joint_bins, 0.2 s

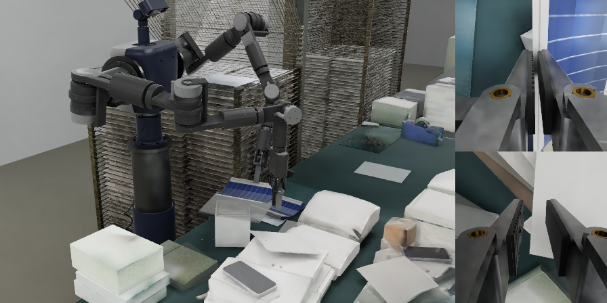R joints -9 82 10 -49 78 91 6, 580 -186 206, -1 1 -100, 56 -83 -1, 18. L joints -37 103 72 -91 142 32 15, 445 35 185, -3 -46 -89, -6 -88 46, 3. Camera 943 -1677 951, -32 88 -34, 94 34 0

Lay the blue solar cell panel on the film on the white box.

128 128 128 128 128 128 128 66 127 133 126 129 125 126 124 0
